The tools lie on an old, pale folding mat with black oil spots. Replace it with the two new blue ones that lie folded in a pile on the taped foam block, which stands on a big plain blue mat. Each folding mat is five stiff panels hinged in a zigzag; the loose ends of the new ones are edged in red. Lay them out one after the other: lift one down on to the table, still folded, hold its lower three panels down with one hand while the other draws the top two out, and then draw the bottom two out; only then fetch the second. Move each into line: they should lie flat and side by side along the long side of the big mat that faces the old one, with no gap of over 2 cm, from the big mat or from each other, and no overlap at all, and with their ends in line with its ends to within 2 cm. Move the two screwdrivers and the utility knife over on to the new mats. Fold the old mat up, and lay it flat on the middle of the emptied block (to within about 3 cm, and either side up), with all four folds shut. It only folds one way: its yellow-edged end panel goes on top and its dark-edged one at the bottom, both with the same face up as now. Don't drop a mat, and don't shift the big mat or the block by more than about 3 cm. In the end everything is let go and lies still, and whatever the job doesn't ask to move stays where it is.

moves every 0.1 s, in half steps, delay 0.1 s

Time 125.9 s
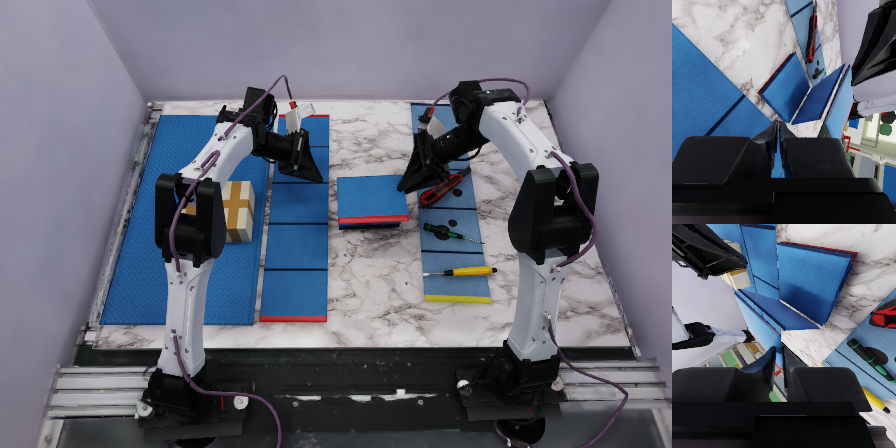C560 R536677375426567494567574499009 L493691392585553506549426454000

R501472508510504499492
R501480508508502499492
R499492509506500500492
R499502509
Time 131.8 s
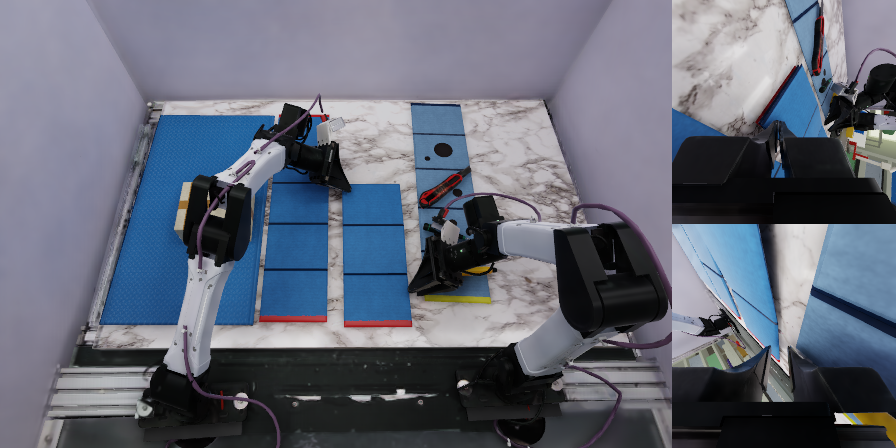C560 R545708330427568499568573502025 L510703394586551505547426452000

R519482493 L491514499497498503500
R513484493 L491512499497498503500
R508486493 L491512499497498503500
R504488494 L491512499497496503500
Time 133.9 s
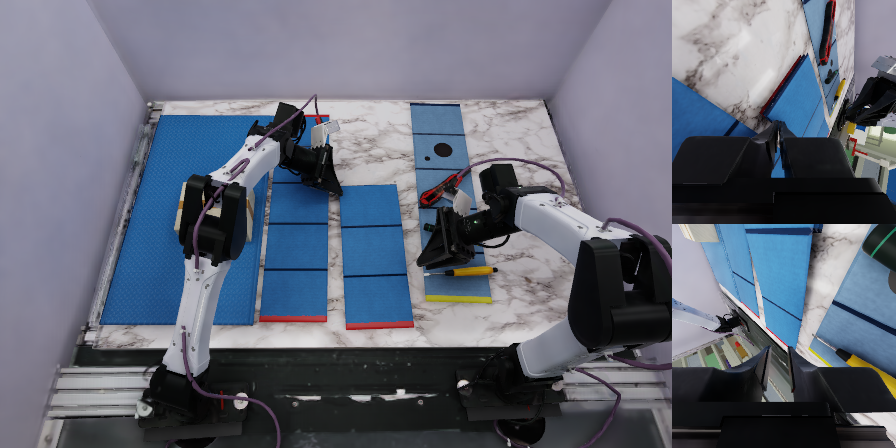C560 R546691339425567503567574507025 L503704391582558502552428454000

R503520544484504497500 L454354502529506492500
R503520527489504498500 L473356503527504486500
R504518522490504497500 L475364501527506486500
R502520546490504497500 L464372496530508489500
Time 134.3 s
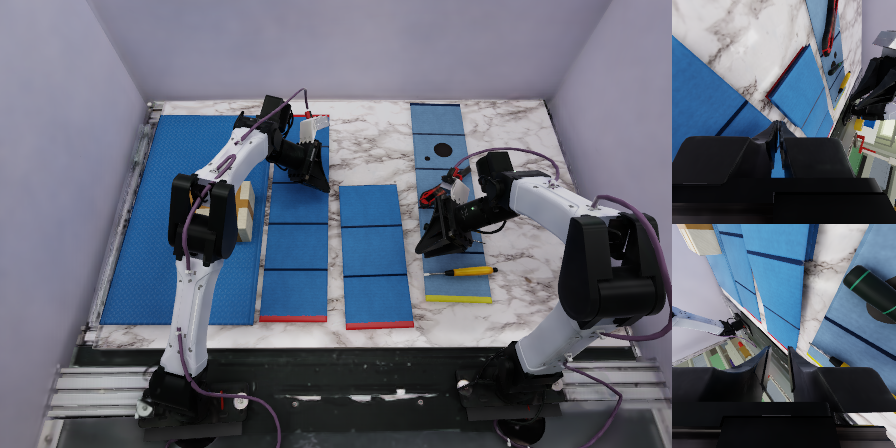C560 R546691345426567502567574504025 L497699391579561503554433449000

R502524576492504496500 L448372491535510492500
R500528589492506496500 L437364489540510492500
R501528557490506497500 L449368493535508490500
R502526554490506495500 L449370495537510491500
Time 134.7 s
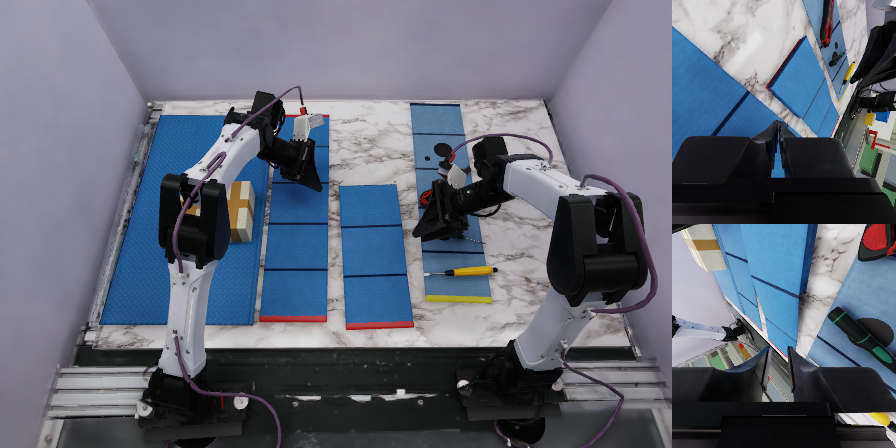C560 R546692358426567503567574504025 L490693390578562506552440439000

R502528561490506495500 L450376490538512493500
R504530582490506495500 L443380484540512494500
R504534588490506495500 L438374480542512493500
R504536583487508494500 L434368481547512494500
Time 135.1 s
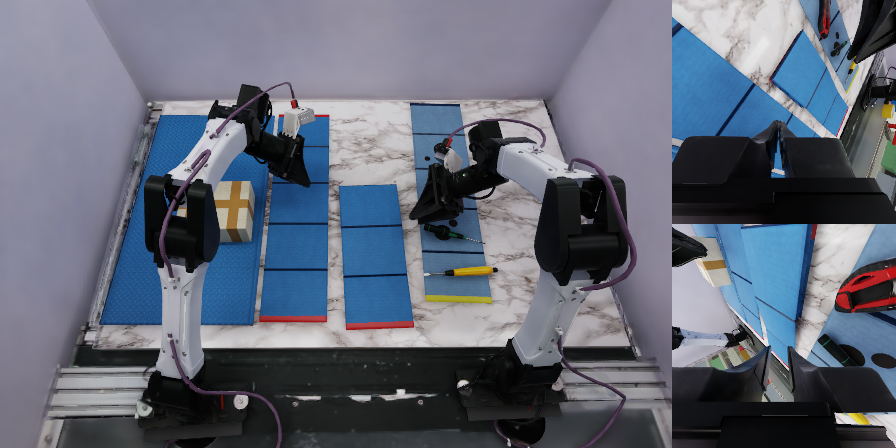C560 R546693370426567504567574504025 L484689388577564508550449430000

R503536580487508494500 L434366483549514493500
R502542578487508494500 L433370479549516495500
R500550578485508495500 L430372476550518497500
R501550557485508495500 L441384477543514495500
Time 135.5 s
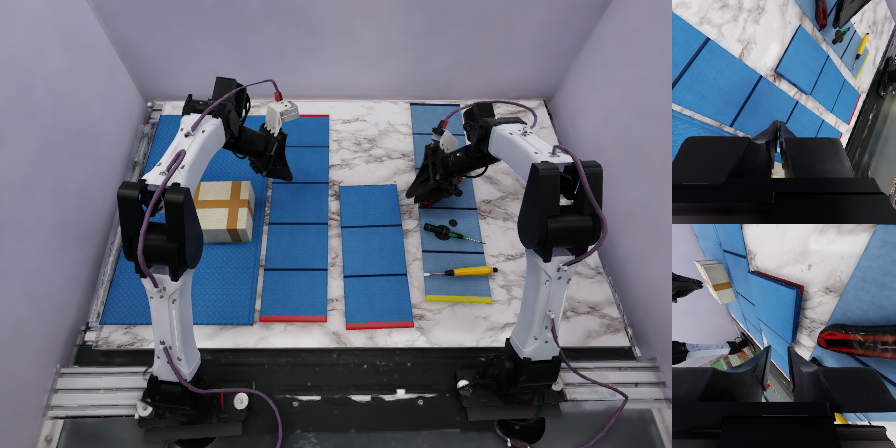C560 R545694383425566506567574504025 L475682388576564513546462420000

R500560540485506493500 L440384475543514495500
R498564524485506493500 L443388471543514495500
R496564525487506494500 L447390470541514496500
R495558517489504493500 L461400474533510492500
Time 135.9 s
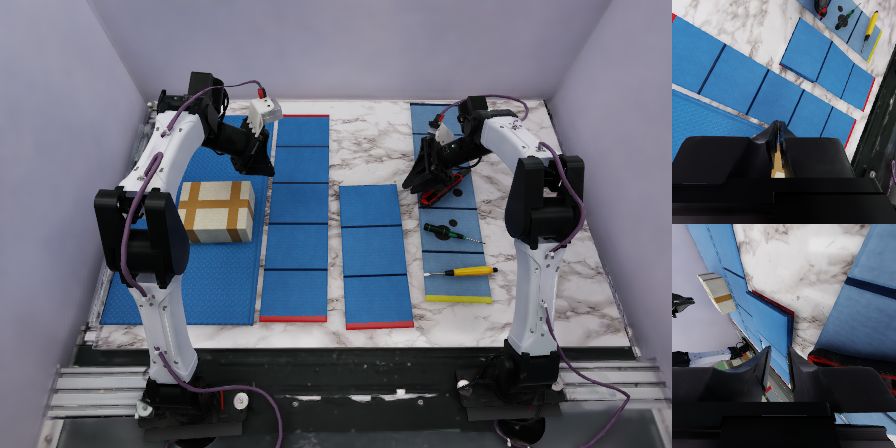C560 R545698391426566506567575501025 L466676386574565517541476412000

R496548508489504493500 L470402475531510493500
R497536503492504494500 L476408475529508492500
R498532501494502494500 L476410475526508491500
R497532499494502494500 L476410475524506489500
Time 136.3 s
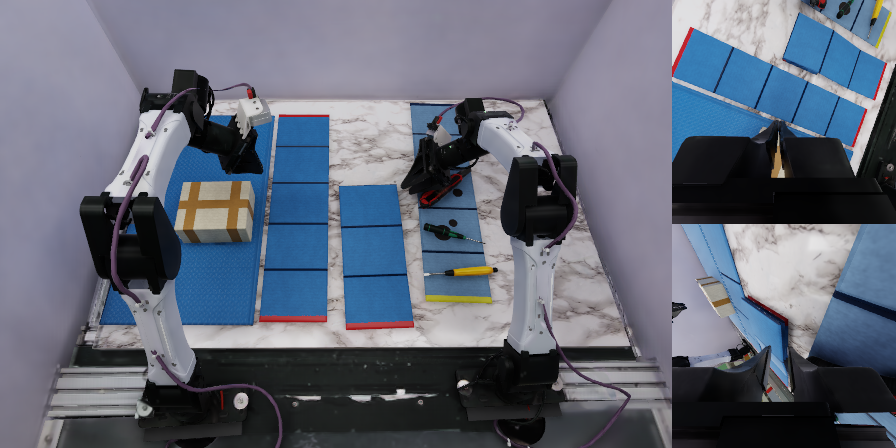C560 R544701392426567505567575499025 L462673385573565519537486408000

R497532499494502494500 L477408476524504489500
R497530499494502494500 L481408477523504488500
R500524500496502495500 L486404478525504487500
R499514503 L486404478525502487500
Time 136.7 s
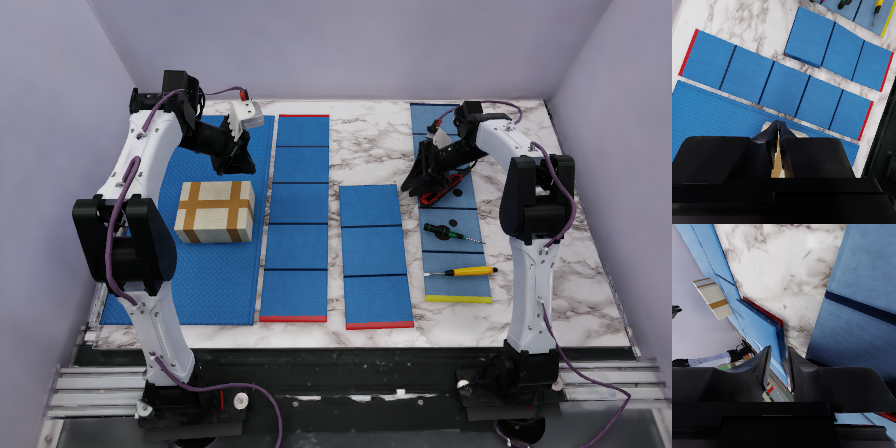C560 R545704392427568504568573496025 L458672385573565520534491406000

R497504503 L489406476522502486500
L496412476518500485500
L501418478516500486500
L503422480514500485500
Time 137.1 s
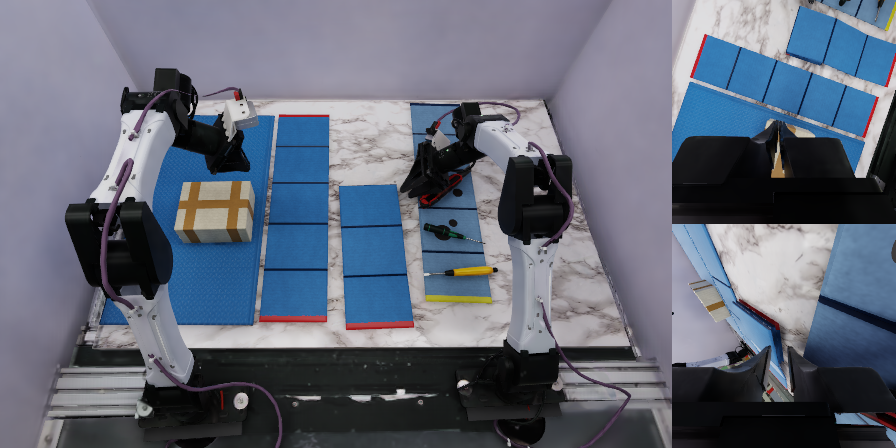C560 R544705392428569504569572497025 L456669385572565522533496406000

L503422480512500485500
L503422480512500485500
L505424479512500485500
L509430484512500485500
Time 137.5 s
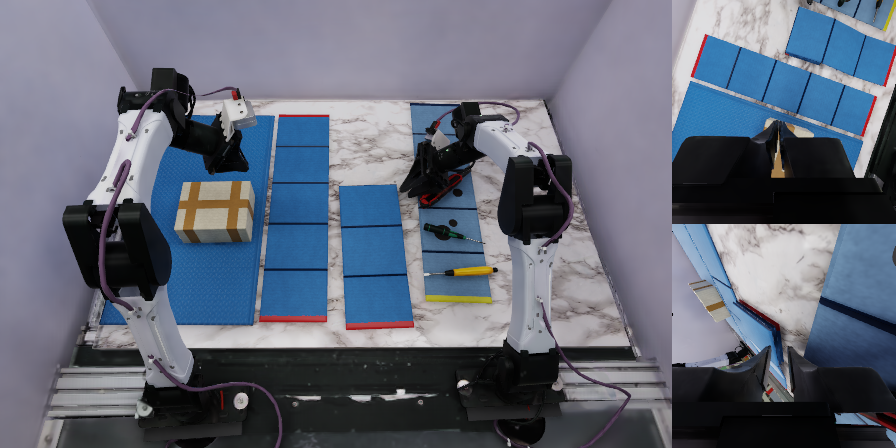C560 R544705393428569504569572497025 L455667384573565523533496406000

L513446489511502488500
L513472493505502490500
L508498499498500494500
L503512503
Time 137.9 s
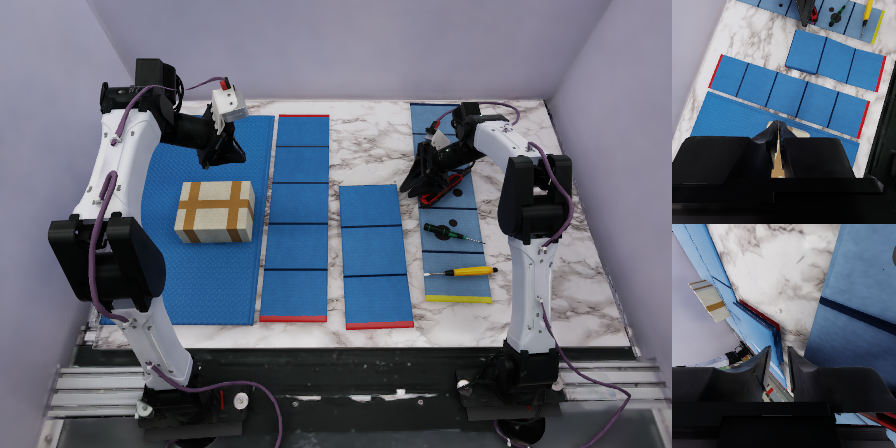C560 R544705393428569504569572497025 L456658382576559527532501405000

L499514504
L499514504
L498514505
L498514505
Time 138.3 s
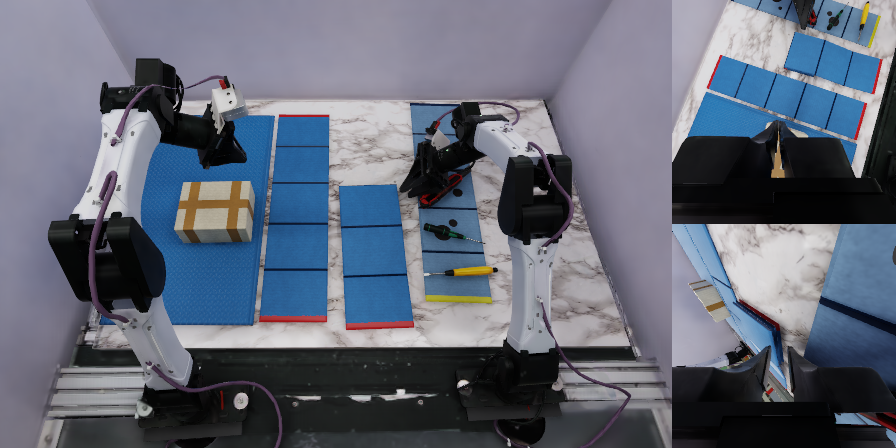C560 R544705393428569504569572497025 L456658382577558527533500406000

L498514505
L498514505
L499512504
L499508504
L499502503
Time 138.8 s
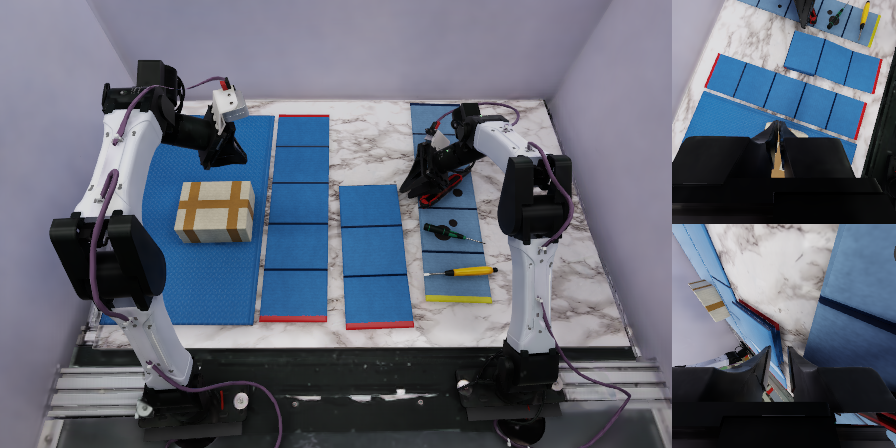C560 R544705392428569504569572496025 L456659382577558526533499406000

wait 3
R487498494500496500500
R475498490500494500500
R475498490500494500500
R471498489500492500500
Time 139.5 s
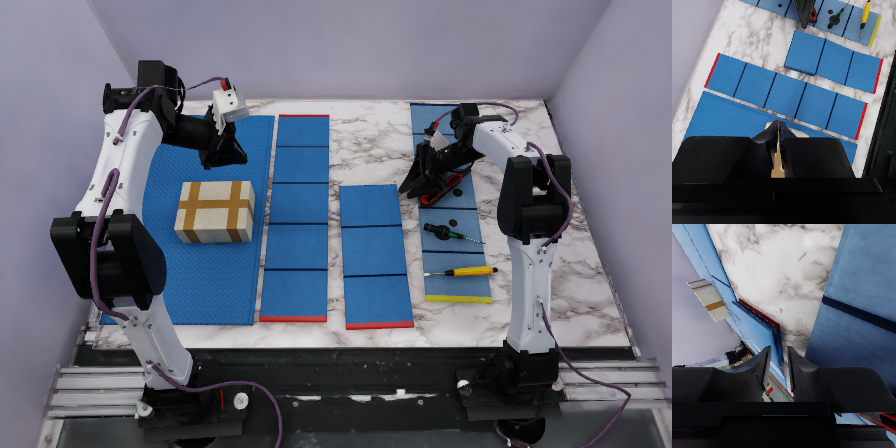C560 R543706392428569503569572497025 L456659382577558526533499406000

R476498492500494500500
R478496493
R486496496
R485496495500496500500
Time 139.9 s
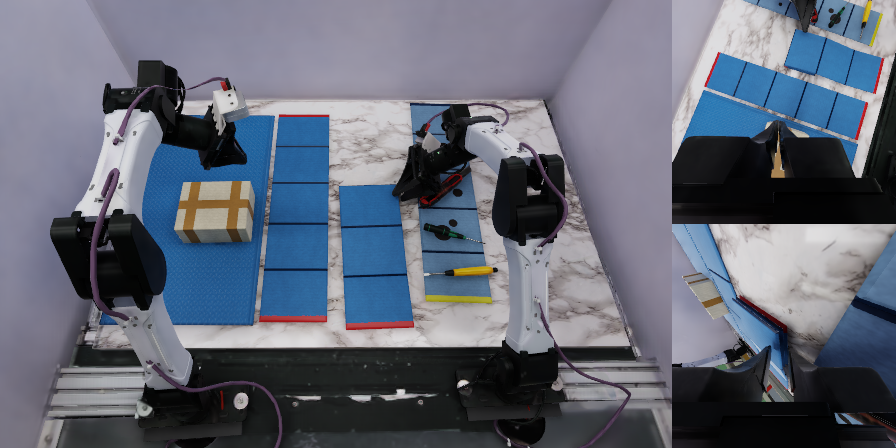C560 R539706390428569500569572499025 L456660382576559526533499406000

R484494497
R482494498503494501500
R480494497503494501500
R485494499
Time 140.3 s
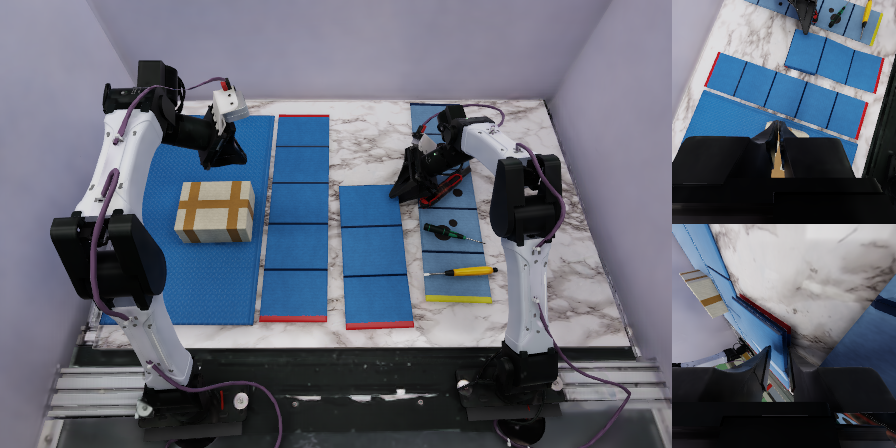C560 R538706389428569499569572499025 L456660382576559526533499406000

R489494500
R492494501
R494494502
R494494502
R494494502
R494494502
R494494502
R495494504
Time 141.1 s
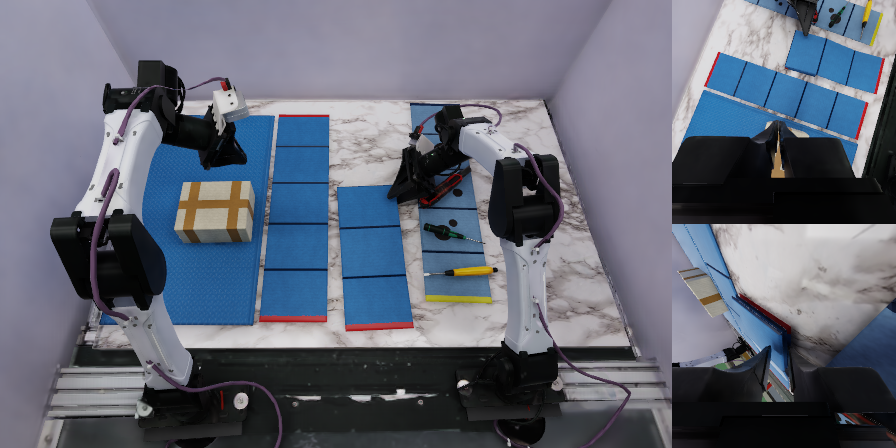C560 R536706388428569498569572500026 L456660382576559526533499406000

R497494503
R499496504
hold
hold
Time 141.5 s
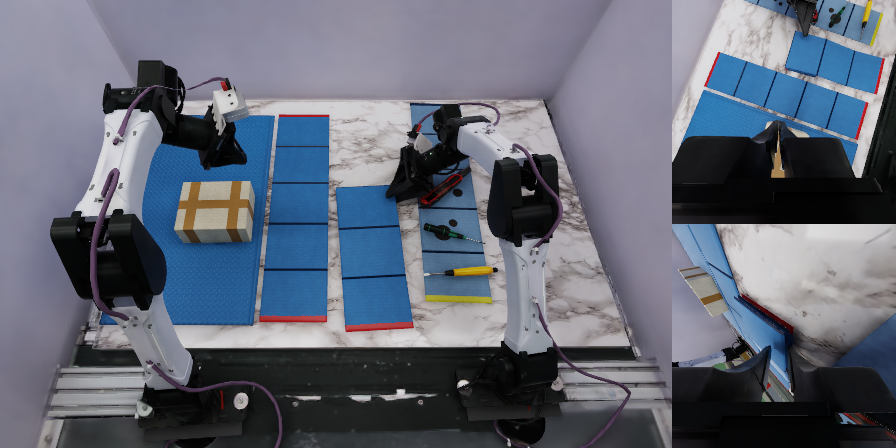C560 R535705389427569498569573502026 L456660382576559526533499406000

R504502499
R504502499
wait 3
R499502498499500498474
R499502498499500498474
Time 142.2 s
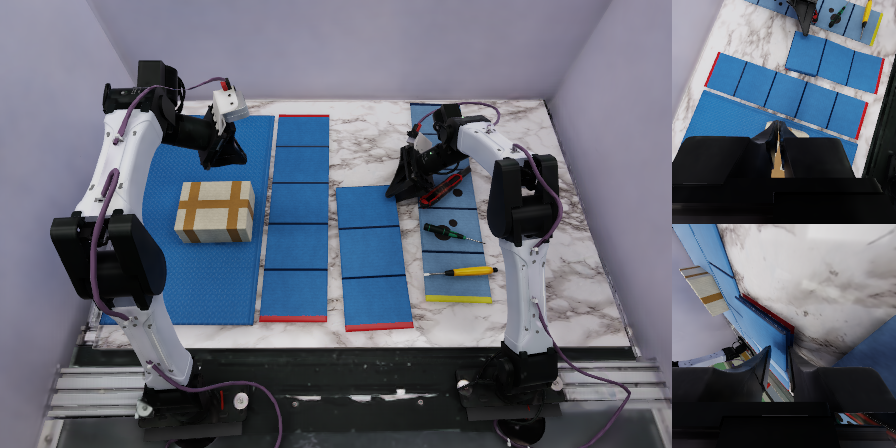C560 R535705389427569498569573502017 L456660382576559526533499406000

R499502498499500498483
R502502499499502498492
R502502499499502498492
R502502499499502498492
